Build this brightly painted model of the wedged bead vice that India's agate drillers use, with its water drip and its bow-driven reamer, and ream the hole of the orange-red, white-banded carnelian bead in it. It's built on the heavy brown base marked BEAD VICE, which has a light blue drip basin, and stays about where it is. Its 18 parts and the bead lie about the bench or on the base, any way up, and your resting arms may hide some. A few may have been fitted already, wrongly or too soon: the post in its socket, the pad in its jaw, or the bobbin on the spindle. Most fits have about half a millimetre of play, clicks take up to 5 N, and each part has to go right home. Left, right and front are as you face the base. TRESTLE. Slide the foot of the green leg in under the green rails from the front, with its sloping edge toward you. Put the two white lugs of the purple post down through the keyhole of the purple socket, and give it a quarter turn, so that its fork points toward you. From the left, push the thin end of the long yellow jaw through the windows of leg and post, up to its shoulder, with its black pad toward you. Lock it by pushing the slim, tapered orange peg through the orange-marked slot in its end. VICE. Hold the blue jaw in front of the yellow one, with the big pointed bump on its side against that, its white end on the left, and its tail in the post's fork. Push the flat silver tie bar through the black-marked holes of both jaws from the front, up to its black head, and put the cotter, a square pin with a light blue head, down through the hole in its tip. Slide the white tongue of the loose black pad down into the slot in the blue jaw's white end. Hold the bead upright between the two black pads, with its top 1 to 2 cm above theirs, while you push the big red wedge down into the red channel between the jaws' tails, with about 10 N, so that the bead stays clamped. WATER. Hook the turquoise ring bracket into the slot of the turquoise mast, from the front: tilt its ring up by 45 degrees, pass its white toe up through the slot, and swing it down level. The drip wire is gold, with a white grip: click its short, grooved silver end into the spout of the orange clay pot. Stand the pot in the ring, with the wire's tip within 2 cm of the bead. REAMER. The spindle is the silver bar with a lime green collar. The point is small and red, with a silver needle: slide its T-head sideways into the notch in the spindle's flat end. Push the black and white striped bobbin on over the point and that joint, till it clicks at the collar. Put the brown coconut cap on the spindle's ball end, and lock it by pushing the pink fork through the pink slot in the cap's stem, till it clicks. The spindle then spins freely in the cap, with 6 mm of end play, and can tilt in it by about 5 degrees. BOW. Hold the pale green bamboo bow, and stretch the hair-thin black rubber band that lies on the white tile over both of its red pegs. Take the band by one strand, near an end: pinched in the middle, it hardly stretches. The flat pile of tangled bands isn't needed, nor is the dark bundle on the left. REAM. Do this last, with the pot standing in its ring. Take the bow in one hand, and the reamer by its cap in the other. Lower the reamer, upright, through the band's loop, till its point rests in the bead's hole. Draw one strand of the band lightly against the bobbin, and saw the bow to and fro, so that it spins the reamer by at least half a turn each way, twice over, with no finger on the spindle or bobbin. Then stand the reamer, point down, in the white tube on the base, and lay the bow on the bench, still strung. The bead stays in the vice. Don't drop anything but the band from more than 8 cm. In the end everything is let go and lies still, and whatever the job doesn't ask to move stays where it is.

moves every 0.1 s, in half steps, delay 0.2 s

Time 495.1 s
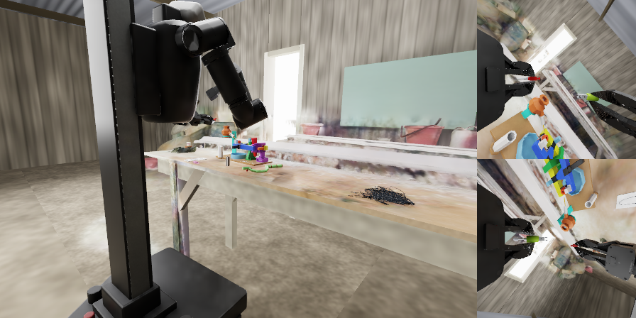C510 R492483607507543590445426540018e508500480 L461505626570507571552563442011e344455591

L546454420525512491490
L537470438519510494490
L530478452513506495490
L523482459509504496490
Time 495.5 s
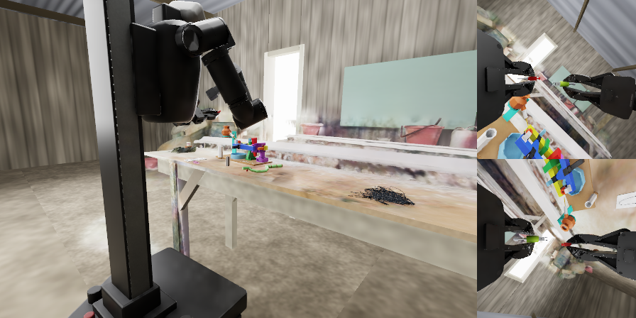C510 R492483607507543590445426540018e508500480 L469495611574488566553571453011e351460594

L524488477507504497490
L527496493506504499490
L523498502506502499490e510518498
L521492502506502497490e505518495
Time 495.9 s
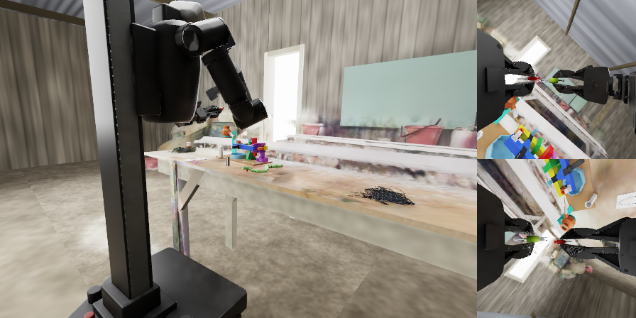C510 R492483607507543590445426540018e508500480 L474491606576482563553573457011e356463595

L514498501
L512498500504502499490
L512498498
L512500500
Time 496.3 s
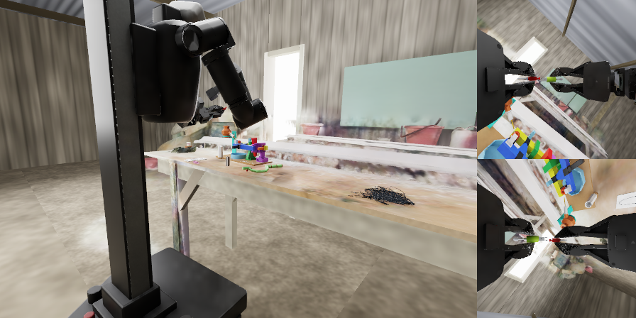C510 R492483607507543590445426540018e508500480 L478490607576479561553574459011e358465595

L514498499502502498490
L510496500
L506498497
L503498495
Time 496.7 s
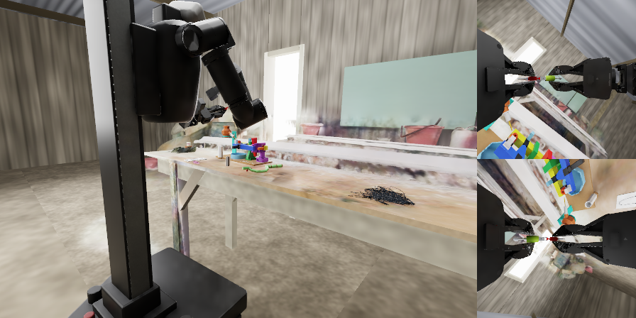C510 R492483607507543590445426540018e508500480 L480490607576478560553575460011e359466595

L503498495
L502498498
hold
hold
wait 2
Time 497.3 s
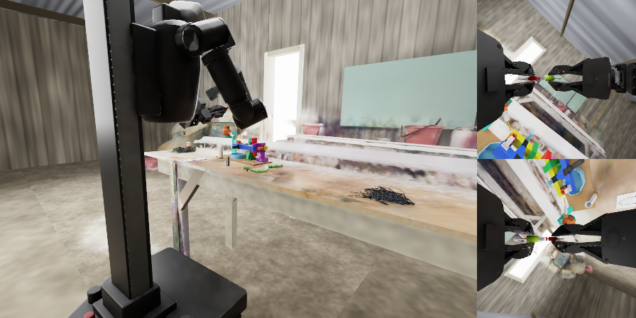C510 R492483607507543590445426540018e508500480 L480490607577477560554574460011e360466595

L503500504500498498490
L504502509499496496490
L501502508
L499504504
L498500502
L500500502
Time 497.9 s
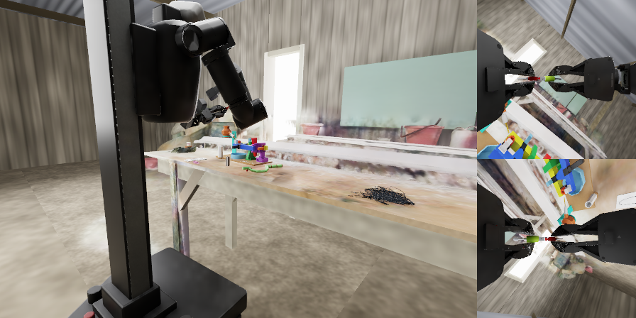C510 R492483607507543590445426540018e508500480 L481490608575476561556573461011e361467595

L502500500e493510493
L504502499e494512491
L500506500
L498506500
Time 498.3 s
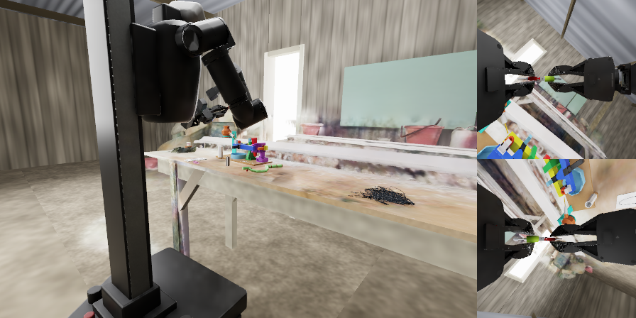C510 R492483607507543590445426540018e508500480 L481490608575476561556573461011e361468595

L496504503
L496502503
L496500503
L498498502
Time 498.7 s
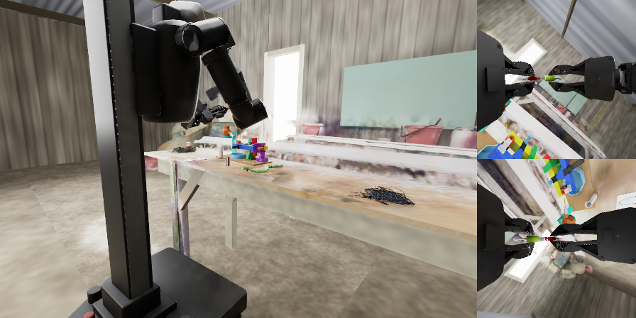C510 R492483607507543590445426540018e508500480 L481490608575476561556573461011e360469594

L500498500
L502500500
Le495510493
L502504502e495510493
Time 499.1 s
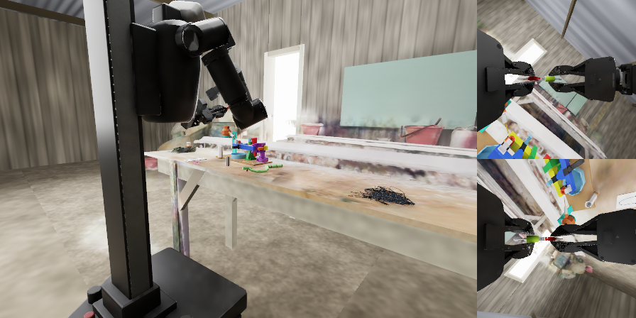C510 R492483607507543590445426540018e508500480 L481490608575476561556573461011e360469594

L496506503
L497504505
L499502504
L501500504
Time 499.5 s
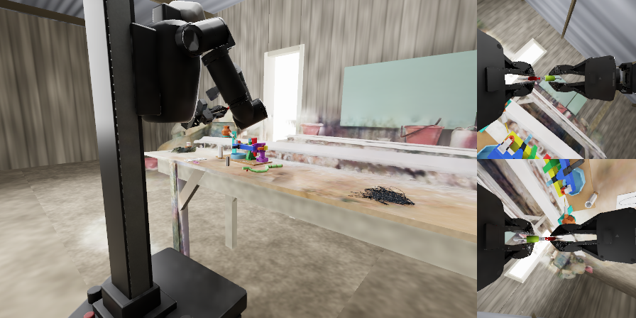C510 R492483607507543590445426540018e508500480 L482490609575476561556573461011e360470593

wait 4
L500502502
L501502504
L503502504
L503502504
L503502504
